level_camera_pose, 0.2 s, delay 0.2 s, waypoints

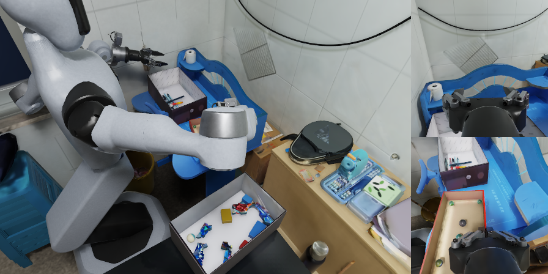R 59 823 802, -17 79 59, 96 0 28, 3. L -196 691 1165, 91 30 27, 29 -1 -96, 90. Camera 992, 0 73 69, 100 0 0
R515706451483579559596500528003 L451673541591530527529499404090

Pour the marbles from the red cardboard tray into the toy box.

R525693426479583552593500537000
